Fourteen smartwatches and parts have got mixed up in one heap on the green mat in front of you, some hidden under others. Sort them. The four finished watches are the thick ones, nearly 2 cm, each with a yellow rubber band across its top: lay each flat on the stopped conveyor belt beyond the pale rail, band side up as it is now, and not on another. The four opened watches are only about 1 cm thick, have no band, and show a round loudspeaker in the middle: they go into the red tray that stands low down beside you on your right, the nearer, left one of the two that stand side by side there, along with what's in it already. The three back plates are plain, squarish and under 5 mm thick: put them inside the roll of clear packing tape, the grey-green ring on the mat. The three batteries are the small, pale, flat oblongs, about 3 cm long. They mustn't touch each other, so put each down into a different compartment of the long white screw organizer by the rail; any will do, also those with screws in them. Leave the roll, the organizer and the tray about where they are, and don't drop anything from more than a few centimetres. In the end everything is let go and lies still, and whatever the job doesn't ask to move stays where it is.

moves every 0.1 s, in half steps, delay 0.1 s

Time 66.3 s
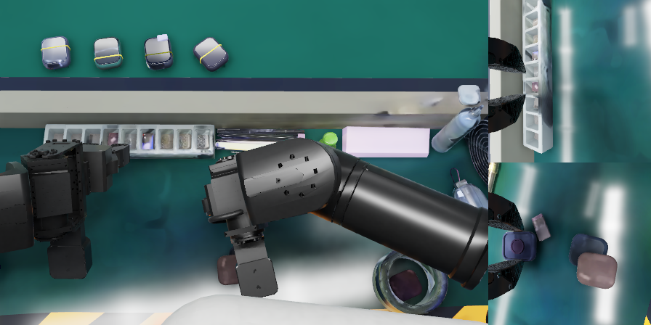C573 R497715300496598520403500477037e570626254 L448698320502588548400500503032e379593267

R501474502 L538458470447512485515
R501460502 L542442486446512483512
R500454504e509496501 L533450496456512487514
R501456502e507496501 L525464497467510492509
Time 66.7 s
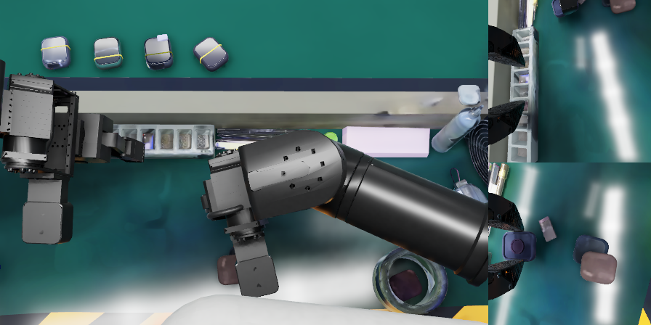C573 R497709300496598520403501477037e571624254 L455690312515598511401514508048e379590268

R498476501 L511482500483504496506
R499492503 L502494506
hold
hold
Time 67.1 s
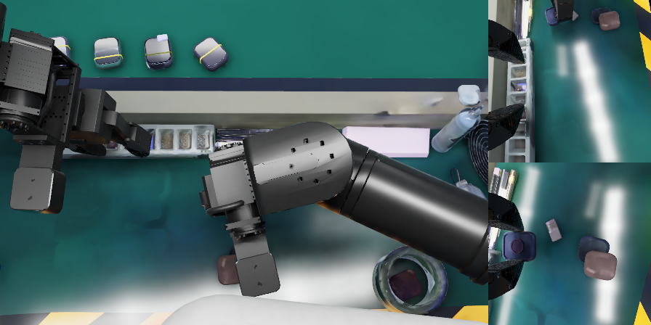C573 R497705300495598520403500477037e573624254 L457687312517599500402517510055e382587274

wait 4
R527490481498510501490
R555480459496518500490
R580476436492524501490
R592470422493530503490
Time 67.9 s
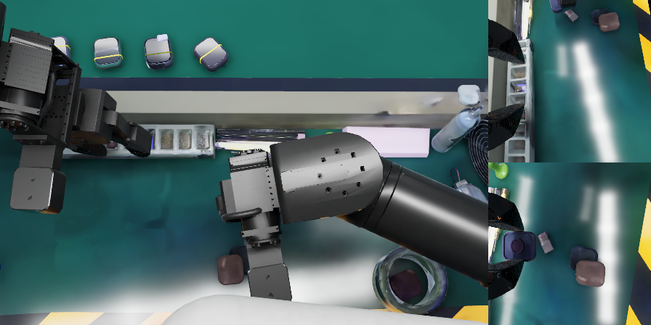C573 R505702295498598518401500487037e581625249 L458687312518598500402518510055e382587274

R602476416493532503490
R599480413491530506490
R601486414491532504490
R604490415492532501490e590472402
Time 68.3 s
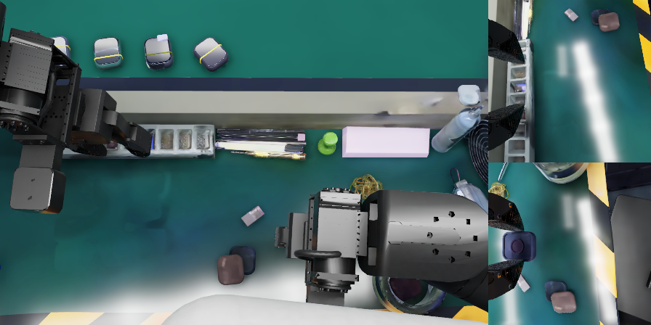C573 R527697279500599513401498511037e601627232 L458687312518598500402518510055e382587274

R603494414493532503490e586460397
R605494413493530503490
R605496413490532502490
R604498415490534502490
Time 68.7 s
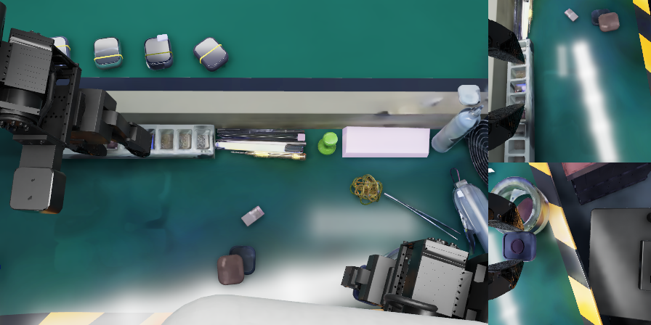C573 R549696262501600507406498534037e617619210 L458687312518598500402518510055e382587274

R602512416492534501490
R604524415492534501490
R600542417492530497490
R597556420495526493490
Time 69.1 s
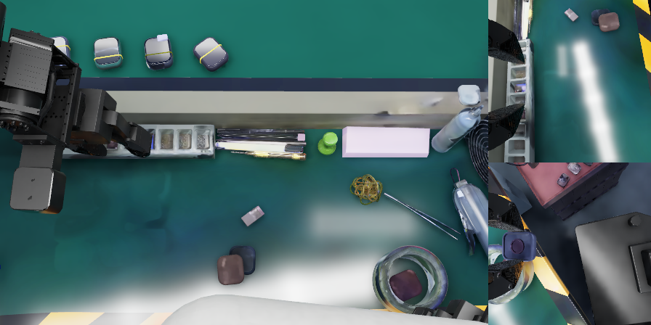C573 R570699246500600502417499556037e625605187 L458687312518598500402518510055e382587274

R587576422494520491490
R584588425494520490490
R573596430496518491490
R571602431497518493490
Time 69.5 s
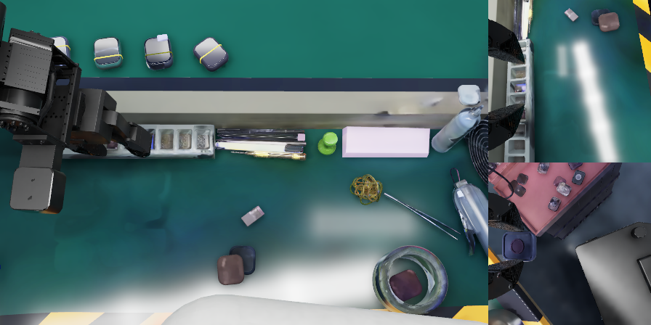C573 R588715232506600500427505568037e626599177 L458687312518598500402518510055e382587274

R567602426495518493490
R567600424496518491490
R561594415496518491490
R557590404494518491490
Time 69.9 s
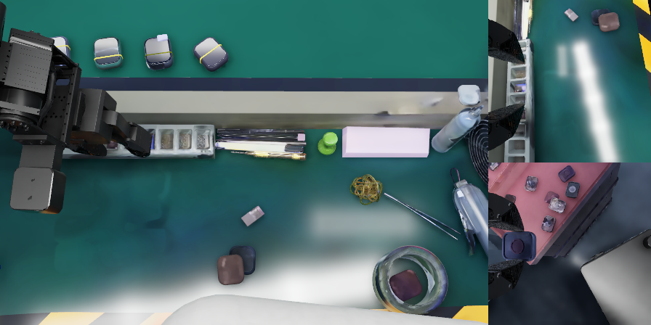C573 R603735219512599498438509578037e624603175 L458687312518598500402518510055e382587274

R551582396496516491490
R546576389496516491490e483532479
R539568377494518491490e481530475 L526510490501514504500
R536562374497518493490 L554518478502528506500
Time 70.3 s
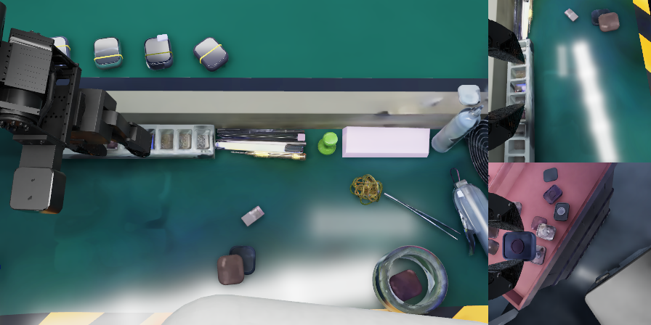C573 R613750202517598496447513584037e622608173 L458687312518598500402518510055e382587274

R532558369495516493490 L584530462504544509491
R533554366494516491490 L601538455504554511491
R530562376497518493490 L611540449503558512486
R527570379497518493490 L613540453504558511491e641518588
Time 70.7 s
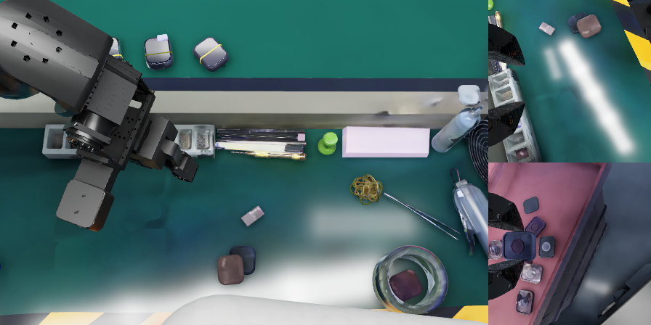C573 R622764175523597492462517591037e617616170 L476693305511599498409511541048e402581293

R521590412495512493490 L612540457506558510488e646534569
R514606438497504497490 L615540454504556509491
R506590476 L594536465504546509491
R507564486 L569534474503536507494
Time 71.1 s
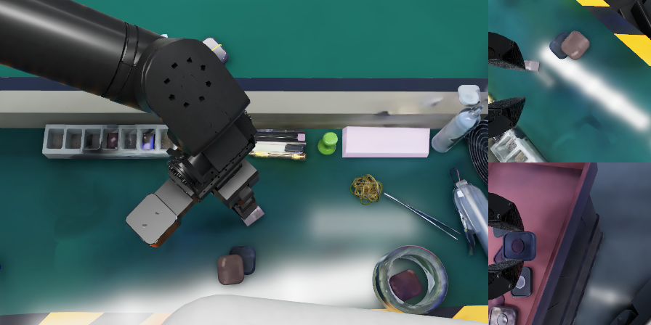C573 R625782160525596489469518593037e606632170 L498701297502600499432502573035e430585307

R505542496 L536538488501518504500e555534504
R502528499 L517542493e521540498
R504514499 L503528497
R502504499 L503508497
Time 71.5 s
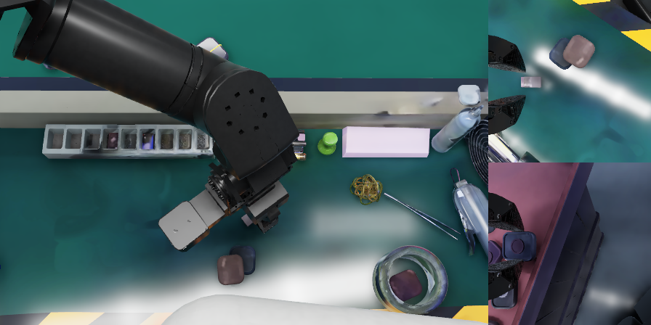C573 R626791159525596489469519593037e598642173 L504708294499600500441500581031e442590308

hold
hold
hold
R497500499500500500517 L503514501
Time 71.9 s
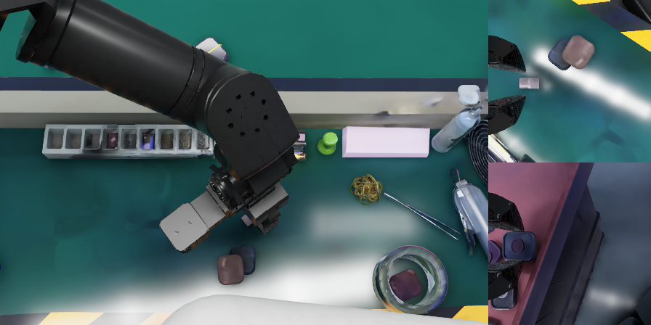C573 R626791159526596489469519593037e597643174 L505709294499600500441500581031e443591308

R497500499500500500517 L502528499
R499498498500500500514 L499532498
R501498497500500500506 L497528499
R499476498 L497520499
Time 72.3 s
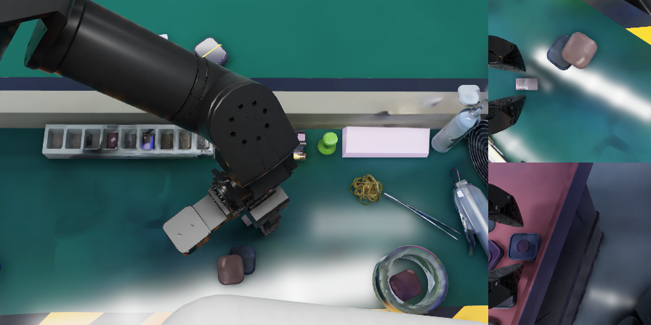C573 R626791159525596489469519593052e598641173 L505713294500600500441500581031e444594308

R498452501 L497514499
R496414512 L499506498500500500486
R488388529 L500502500502500499486
R475396566500492506500 L500500500500500500482
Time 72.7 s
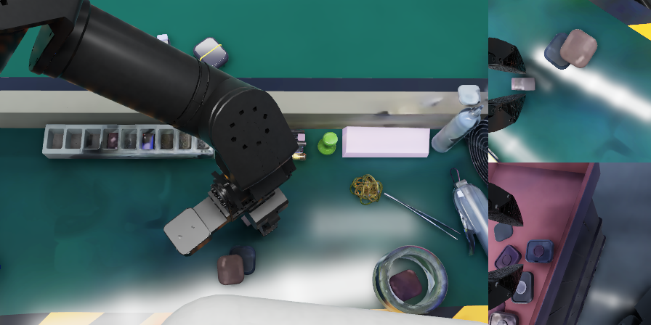C573 R626778160527596488470520593052e608630170 L505716294500600500441500581024e445595308

R463414601502484510500 L497500497500502500488
R458434627504482511500 L497500499500500500492
R462442627504482511500 L497500499500500500493
R463444633506482510500 L498492501500500500493
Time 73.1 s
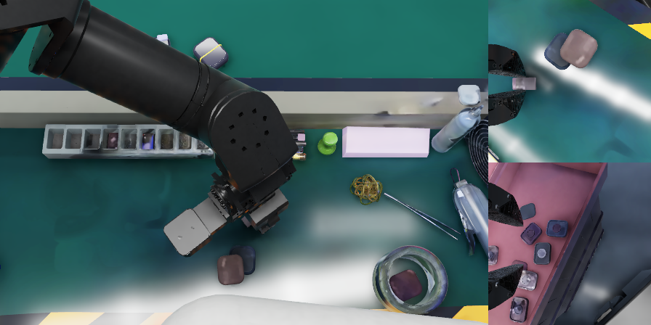C573 R619761178521597490458519589052e619614170 L505716294500600500441500581017e444595308

R466442632505482507500 L498486501
R458436627505482507500 L501470502
R454430622506482509500 L503458501
R449420611504480509500 L503454503
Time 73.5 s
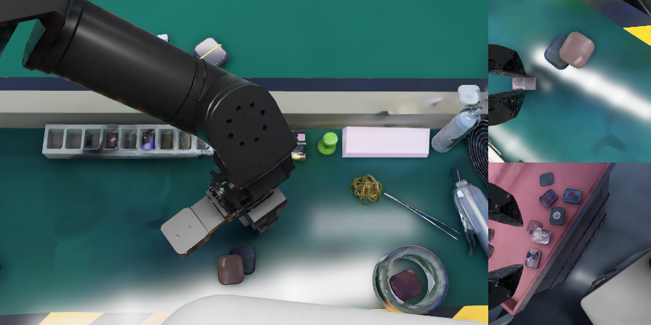C573 R611749202516598493446515583052e622608173 L504712293500600500441500581017e443593308

R447414605506480509500 L503456501e481486501
R441406595506482509500 L503474501e487496499
R436402582504482509500 L507490501
R433398574504482509500
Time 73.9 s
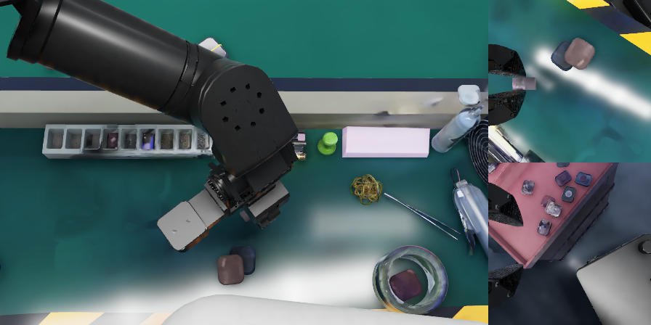C573 R599731220511599496434510575052e624602175 L505705294500600500441500581017e441590308

R433396570506482509500
R429398571506482509500
R426402573504482509500
R419412582504480511500
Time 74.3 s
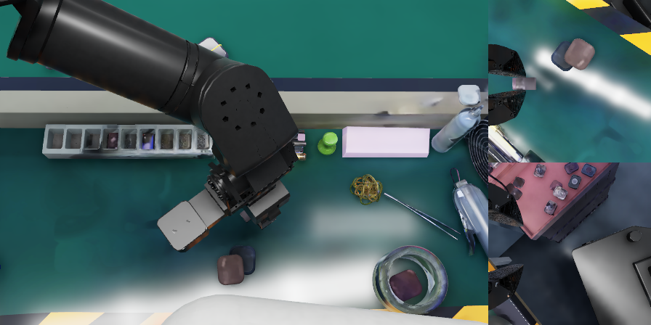C573 R584710233505600497425505566052e625600178 L505705294500600500441500581017e441590308

R415420588506480510500e492558544
R410434594507482512500e484576558
R403448592505486517500
R406462598505486517500
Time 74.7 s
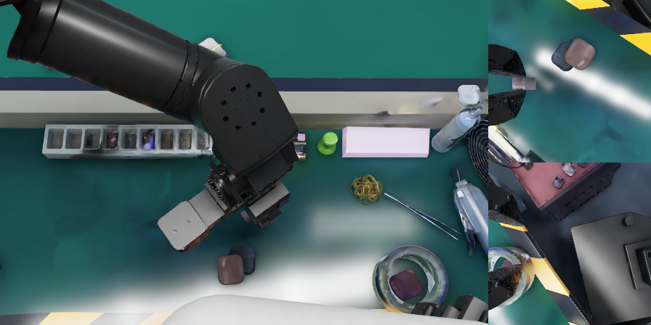C573 R566696249496600499417497555052e623611188 L505705294500600500441500581017e441590308

R406472604505486517500
R413480595504488516500
R421484588503488514500
R441490562502490510500
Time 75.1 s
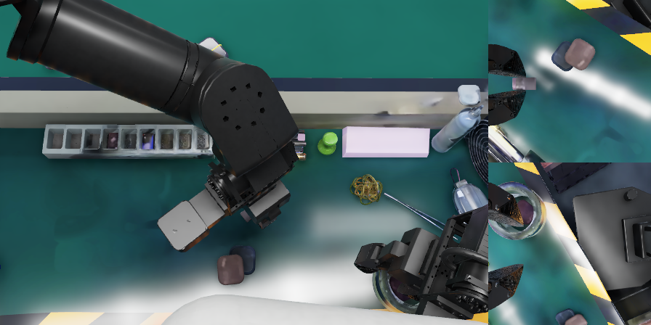C573 R547691268484599500413486547052e616623206 L505705294500600500441500581017e441590308

R460492546503494507500
R483496522
R494498507
hold
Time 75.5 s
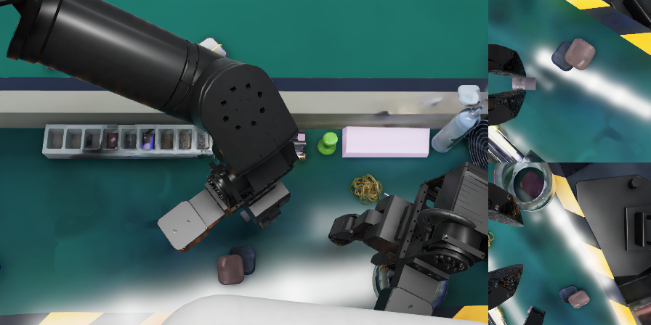C573 R540689276479598500412481543052e611627215 L505705294500600500441500581017e440590308

Re504492505
L468498513506490498490
Re501498504 L439496526513478495490
L401494537518468491490
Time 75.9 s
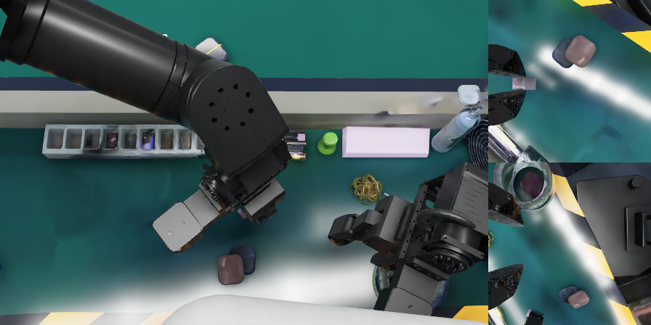C573 R540690276479598500412481543052e612626215 L504705295501600502439499580017e438590308

L383492540521462487490
R476506499496514500500 L371492543522458489490e332518419
R455512496493530499500 L374492542522458489490e346520400
R418518488489546500500e457542517 L377494543521456487490
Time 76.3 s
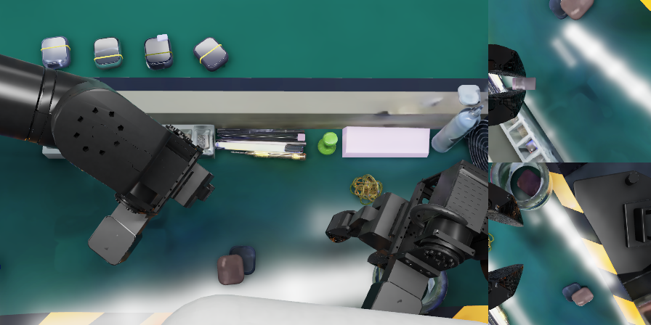C573 R538690276480598500416483551052e609628216 L479703307507597522419492558017e405592295

R395524486486560501500e435556526 L376496541521456487490
R382528480484560502500 L374500540521458487490
R382534478484562502500 L374500540521458487490
R384540480484562502505 L374502540521458487490
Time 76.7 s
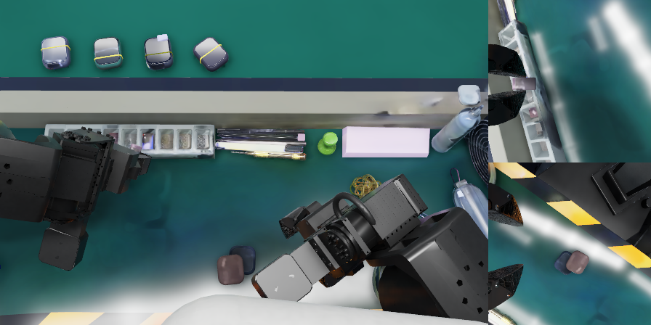C573 R518695276481598500448490585052e595639221 L454702318507591541405494530017e383593273

R389544480484562502505e386538539 L377504538522458489490
R412540484487550501500e412516539 L402510529517468493490
R438534490491534499500 L431516517511478496490
R466540496495518498500 L464522506504488499490e503494507
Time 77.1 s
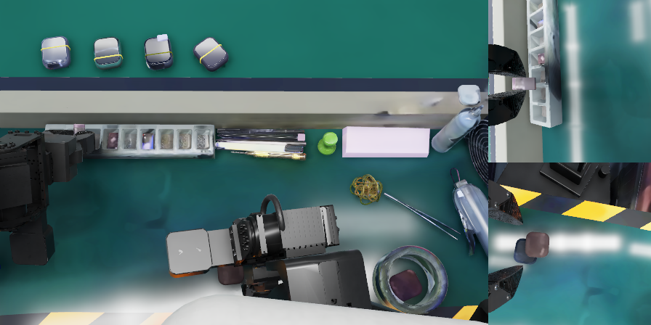C573 R499703273479598499488499599057e575648227 L434702326502584554400499504017e375592258

R479546496 L484526498e506498519
R492530497e498498505 L501514497
R497510497e506492510 L499506498
R502498506
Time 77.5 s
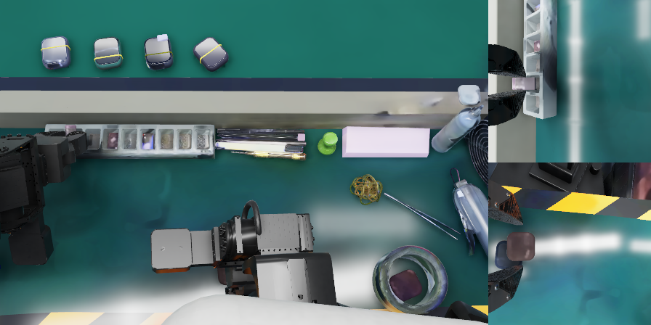C573 R495710272479598498493501600057e569649227 L430705327500583555400499501017e376592259

hold
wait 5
R497514499 L502506499
R495528498501502502500 L501512497
R494530496 L499512498
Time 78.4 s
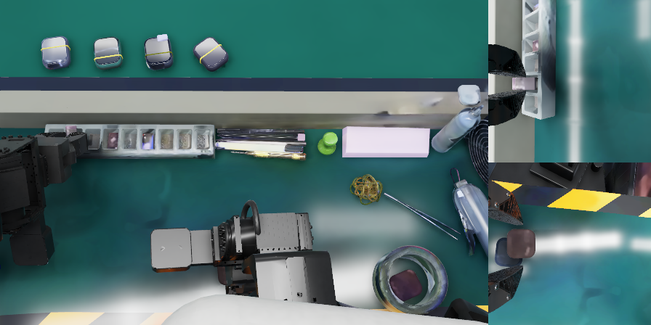C573 R494711272479598499493500600057e569649228 L430706327500583555400500501017e376592260

R497526497e497500499 L499510498
R497518499e500496506 L500504500500500500514
R500512500 L499502498500502500508
R500504500499500498488 L498500501500500500505
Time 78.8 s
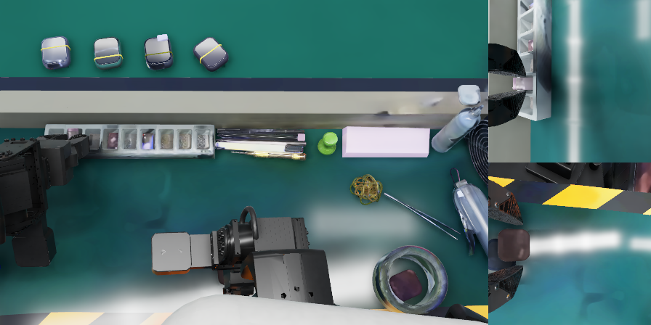C573 R493716272479598499494500600057e569650227 L431708326500583555400500501021e376592261

R500498500499500498488 L496498500
R500496500502500499479 L496480500
R501498502502500499484 L498462501
R500500500500500500490 L502440506
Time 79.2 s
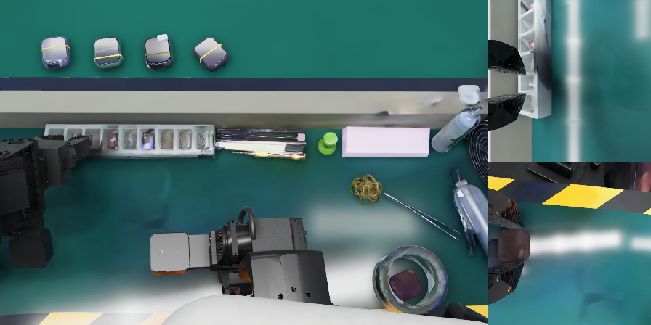C573 R493715272479598499494500600043e569650227 L430706326500584554400499501024e376592259

R503500501500500500492 L502426506
R503494501500500500492 L500434506
R500486500500500500492 L503448507
R501472502 L501472504
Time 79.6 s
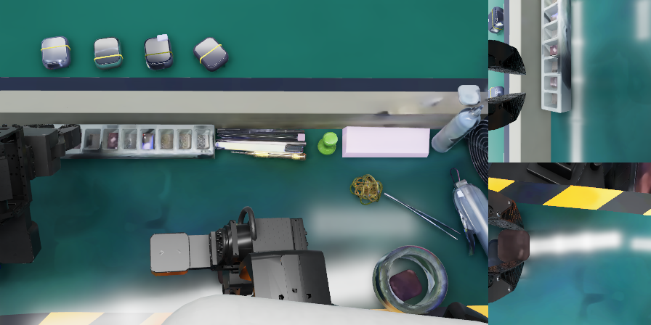C573 R493715272479598499493500600042e569650227 L430695326500584554400499501024e373589251

R499460503e510480530 L501488504
R497456503e510476535
R499456503
R499474503
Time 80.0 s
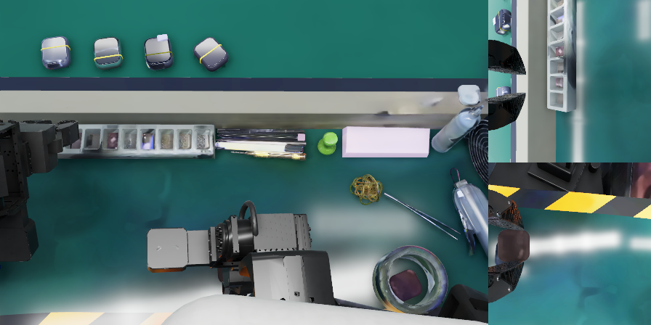C573 R494707272479598498494500600042e570646232 L430692326500584555400499501024e372588249

R498490505
R498500501
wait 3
R535494497501494497490
R569486494502486495490
